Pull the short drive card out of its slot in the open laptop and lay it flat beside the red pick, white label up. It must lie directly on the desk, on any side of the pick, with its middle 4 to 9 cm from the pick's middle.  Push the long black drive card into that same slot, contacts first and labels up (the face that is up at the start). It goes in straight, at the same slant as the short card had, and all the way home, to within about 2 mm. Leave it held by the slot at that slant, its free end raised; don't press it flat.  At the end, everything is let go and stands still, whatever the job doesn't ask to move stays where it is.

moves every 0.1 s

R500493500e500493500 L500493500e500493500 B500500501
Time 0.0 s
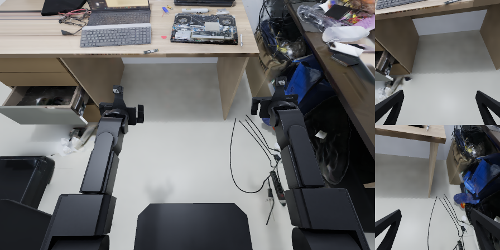C560 R575624348512551585599485496099e579604230 L439631345492555583599513501099e432605228

R497487500e500486500 L500486500e500486500
R498480500e500479500 L500479500e499479500
R498474500e500473500 L500473500e500473500
R497469500e500469500 L500469500e500469500
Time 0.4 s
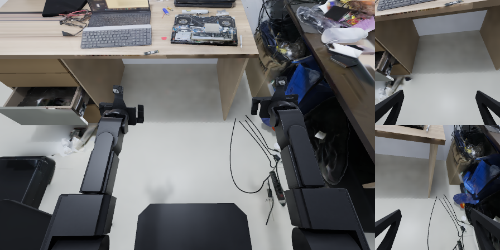C560 R576624348512551585599485495099e579604230 L439631345492555583599513501099e432605228

R497466500e500465500 L501465500e500465500
R497462500e499462500 L500461501e500461500
R497459501e498458500 L500458501e500457500
R498458501e498454500 L500457501e501454499
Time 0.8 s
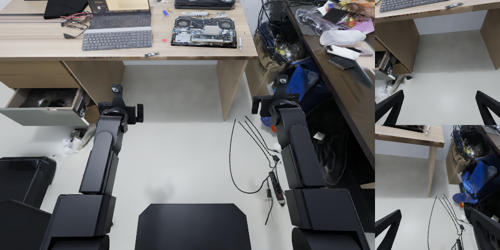C560 R575622347512552584599485495099e579604230 L439629345491556582599513502099e432605228

R498458501e498450499 L500458501e501450499
R499458501e498446498 L500457501e502446499
R497458501e497442498 L500457501e502442499
R496458501e496439498 L501457502e503438499
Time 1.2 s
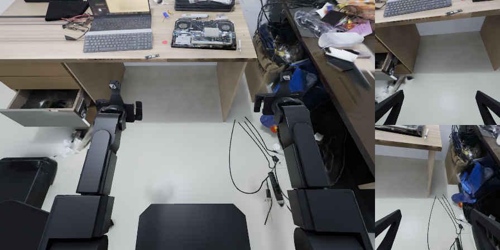C560 R576619347513553584599485494099e580604230 L439626344491556582599513502099e431605228

R495457502e494435498 L501457502e504434499
R496464503e493439498 L501463502e506438499
R496470503e492442498 L501469503e507441499
R496475503e491445498 L500475502e508444499
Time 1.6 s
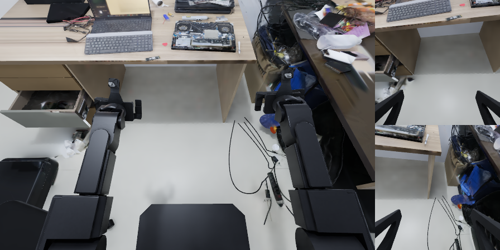C560 R576616347512551585599485495099e581604230 L439623345491555583599513502099e430605228

R496478502e491448498 L500478502e508447499
R496482501e491451498 L500481501e508450499
R497483501e492454498 L501483500e507453499
R498483501e493457498 L500482500e506456499
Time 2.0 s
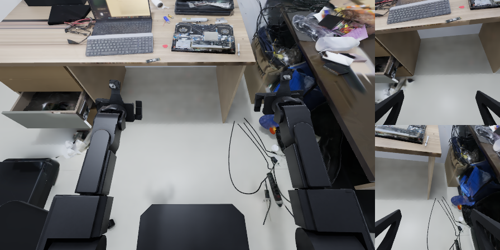C560 R576619347512551585599485495099e581604230 L439625345492555583599513501099e430605228

R498483500e493460498 L500482500e506459499
R497483500e493463498 L500483500e506462499
R498483500e493466498 L500483500e506465499
R499484499e494468498 L501483500e506468499
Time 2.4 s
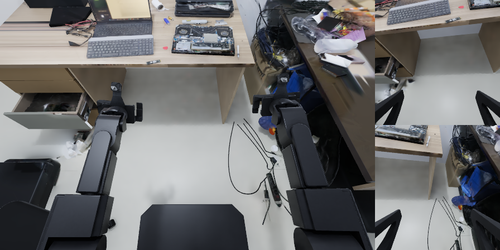C560 R575621348511551585599485496099e580604230 L439628345492555583599514500099e431605228

R500484499e496471498 L501483500e505471499
R500483500e497473499 L500483500e504473499
R500483500e498476499 L499483499e502476499
R501483500e499479499 L500483499e501479499
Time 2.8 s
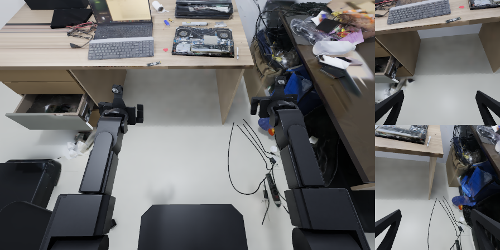C560 R575624348511551585599485496099e579604230 L439631345492555583599514501099e432605228

R501483500e500482499 L501484500e501482500
R502486500e500484499 L501486501e501484500
R501489500e499488499 L501489501e501487500
R501492500 L501492500e501491500
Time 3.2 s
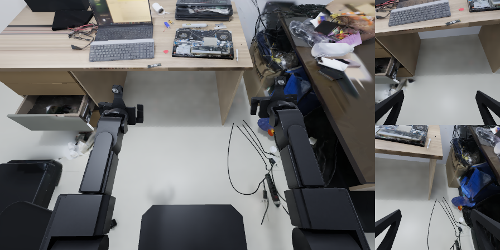C560 R575624348511551585599485496099e579604230 L439631345492555583599514501099e432605228

R501494500 L501495500
R502496500 L501497501
R502497500 L501498501
R502497500 L501498501
R502497501 L501498501
R502497500 L501498501
R501498500 L501498500
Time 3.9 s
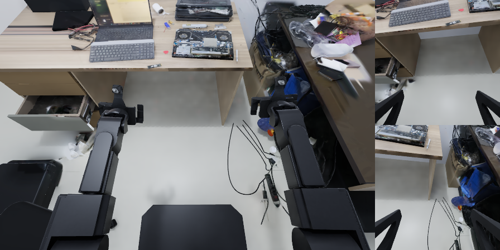C560 R575624348511551585599485496099e579604230 L439631345492555583599514501099e432605228

R501498500
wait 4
B505498500
B509496500
B514494500
B517492499
B519491499
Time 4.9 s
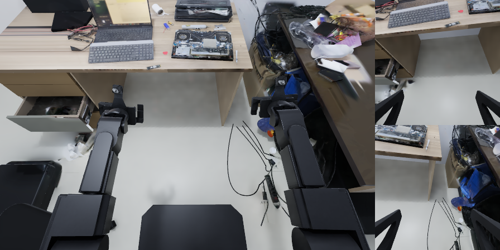C560 R575624348511551585599485496099e579604230 L439631345492555583599514501099e432605228

B519491499
B519491500
B519491500
B519491499
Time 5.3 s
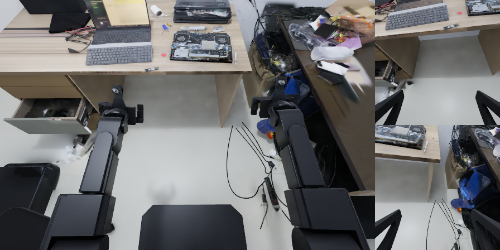C560 R575624348511551585599485496099e579604230 L439631345492555583599514501099e432605228

B519491499
B519491499
B519491499
B519491499
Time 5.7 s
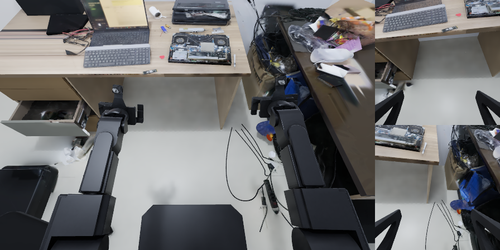C560 R575624348511551585599485496099e579604230 L439631345492555583599514501099e432605228

B519491499
B519491499
B519491499
B519491499
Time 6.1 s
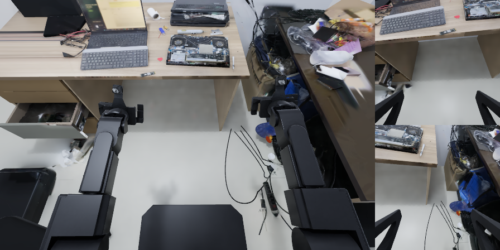C560 R575624348511551585599485496099e579604230 L439631345492555583599514501099e432605228

B519491499
B519491499
B519491499
B519491499
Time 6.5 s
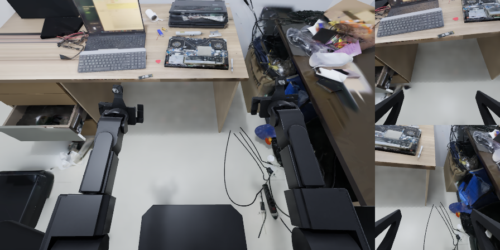C560 R575624348511551585599485496099e579604230 L439631345492555583599514501099e432605228

B519491499
B519491499
B518491499
B518491499
